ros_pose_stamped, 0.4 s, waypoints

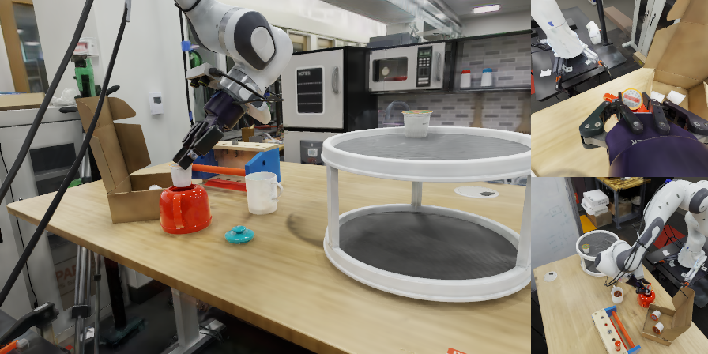R 483 97 142, -65 37 -67, 51 86 -2, 49. Camera -15 -446 288, 80 54 -26, 54 -84 -6
pose: {position: {x: 0.4832, y: 0.0966, z: 0.1419}, orientation: {x: -0.247, y: -0.880, z: -0.097, w: 0.394}}
gripper: {position: 0.0494}

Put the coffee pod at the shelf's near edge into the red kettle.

pose: {position: {x: 0.4785, y: 0.1010, z: 0.1039}, orientation: {x: -0.249, y: -0.881, z: -0.099, w: 0.390}}
gripper: {position: 0.0092}
